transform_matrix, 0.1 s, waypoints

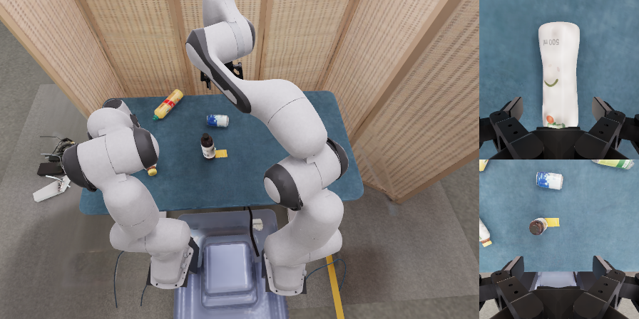R 509 50 503, 0 0 -100, 12 -99 0, 85. L 454 465 106, 0 0 -100, 47 -88 0, 85. Camera -162 -34 1205, 47 1 -88, 5 -100 2
right matrix: 0.993 0.116 0.004 0.509 0.116 -0.993 0.002 0.050 0.005 -0.001 -1.000 0.503; gripper: 0.085
left matrix: 0.883 0.470 -0.003 0.454 0.470 -0.883 -0.003 0.465 -0.004 0.001 -1.000 0.106; gripper: 0.085

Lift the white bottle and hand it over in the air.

right matrix: 0.993 0.119 0.004 0.508 0.119 -0.993 0.002 0.051 0.004 -0.001 -1.000 0.503
left matrix: 0.882 0.472 -0.002 0.458 0.472 -0.882 -0.003 0.464 -0.003 0.002 -1.000 0.090
